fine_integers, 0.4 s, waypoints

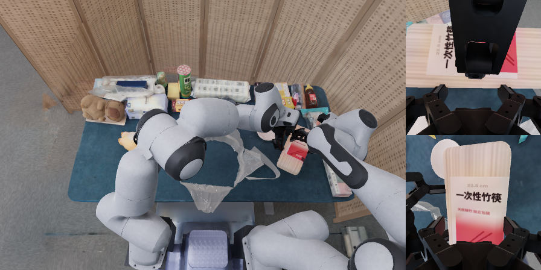R 384 -363 235, 13 25 -96, -40 -87 -28, 85. L 410 -310 207, -21 -49 -84, -92 39 0, 75. Camera -83 35 1160, 46 2 -89, 9 -100 2
38403,-36294,23473,-27952,6168,-1120,8484,41012,-30958,20742,14618,-21942,4197,7470

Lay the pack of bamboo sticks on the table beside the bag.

39320,-40984,19961,-28168,3889,-632,8464,40646,-37134,17465,16359,-20746,4865,7520
